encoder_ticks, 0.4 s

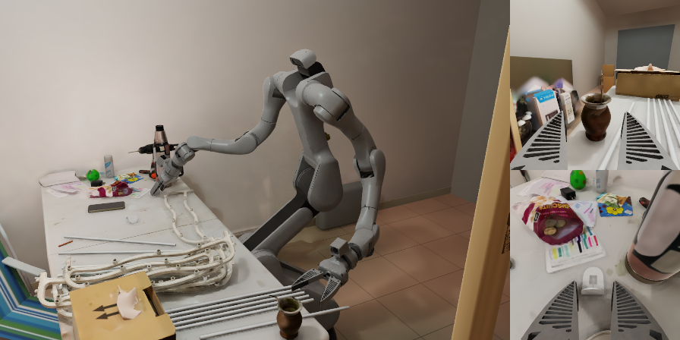R joints -57 -7 28 -79 27 -47 -36, 407 -594 21, 39 -51 -77, -79 -61 0, 62. L joints 117 -6 -35 -81 -28 -40 -22, 65 587 101, 86 49 -14, 49 -87 0, 98. Base. Camera 578 1659 941, -28 -90 -34, -95 30 0
1399,1971,2365,1154,2351,1508,1636,62,3379,1976,1646,1128,1732,1590,1795,98,0,0,2048

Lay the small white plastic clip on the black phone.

1401,1970,2363,1157,2349,1511,1639,62,3379,1976,1646,1128,1731,1590,1795,100,0,0,2048
